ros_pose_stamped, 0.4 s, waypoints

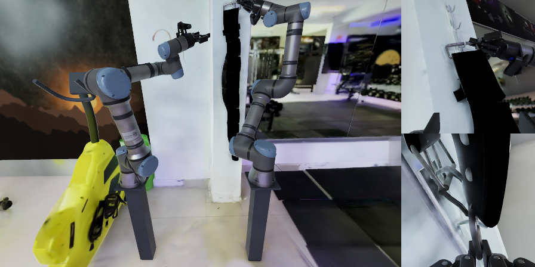R 484 -293 1683, 43 81 39, -89 31 34, 12. L 317 -66 1478, 63 -70 34, -65 -72 -25, 88. Camera -843 -76 1275, 93 5 -35, 4 -100 -4
right_pose: {position: {x: 0.4839, y: -0.2927, z: 1.6828}, orientation: {x: -0.189, y: 0.518, z: 0.557, w: 0.621}}
right_gripper: {position: 0.0124}
left_pose: {position: {x: 0.3169, y: -0.0664, z: 1.4779}, orientation: {x: 0.490, y: -0.301, z: 0.786, w: 0.228}}
left_gripper: {position: 0.0876}

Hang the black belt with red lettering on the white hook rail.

right_pose: {position: {x: 0.4839, y: -0.2923, z: 1.6820}, orientation: {x: -0.191, y: 0.519, z: 0.556, w: 0.621}}
right_gripper: {position: 0.0259}
left_pose: {position: {x: 0.3166, y: -0.0664, z: 1.4779}, orientation: {x: 0.490, y: -0.300, z: 0.786, w: 0.228}}
